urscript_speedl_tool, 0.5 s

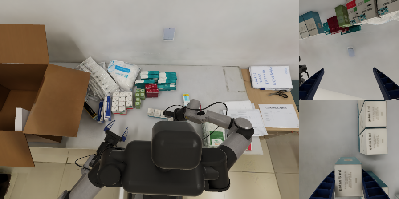R 153 1123 329, -34 94 6, 17 -1 99, 41. L -212 1031 272, 41 15 90, -88 -20 43, 96. Camera 1218, -1 91 41, 100 1 0

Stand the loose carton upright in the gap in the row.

speedl(in_tool([-0.002, 0.071, 0.029, 0.02, 0.00, -0.01]), a=5) # right
rq_move(167) # right
speedl(in_tool([0.000, 0.000, 0.000, 0.00, 0.00, 0.00]), a=5) # left
rq_move(15) # left
